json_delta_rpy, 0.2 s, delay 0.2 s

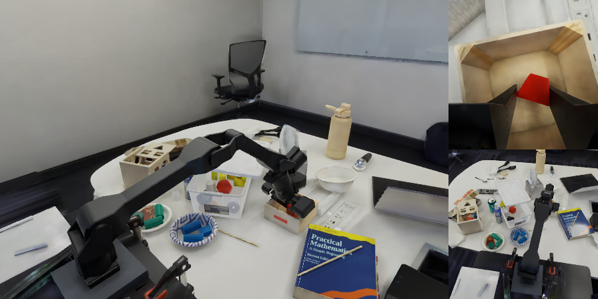R 600 -83 34, 41 -8 -91, -19 -98 0, 34. Camera -104 -474 646, 63 64 -44, 70 -72 -3

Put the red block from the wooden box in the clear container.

{"arm": {"position": {"x": -6.9, "y": 2.1, "z": 26.8}, "rotation": {"roll": 0.3, "pitch": 0.1, "yaw": 0.0}, "grip": 0.27}}
